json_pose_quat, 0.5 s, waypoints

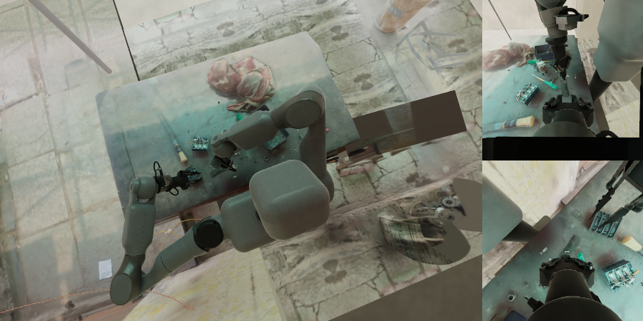R 259 97 33, -12 13 -98, 71 70 0, 1. L 249 219 91, 0 -70 -71, -100 0 0, 30. Camera 73 56 1145, 17 -5 -98, -36 -93 -1
{"right": {"position": [0.259, 0.097, 0.033], "rotation": [0.080, -0.385, -0.919, -0.036], "gripper": 0.001}, "left": {"position": [0.249, 0.219, 0.091], "rotation": [0.268, 0.654, -0.654, 0.270], "gripper": 0.030}}

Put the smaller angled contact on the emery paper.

{"right": {"position": [0.257, 0.100, 0.028], "rotation": [0.082, -0.381, -0.920, -0.035], "gripper": 0.000}}
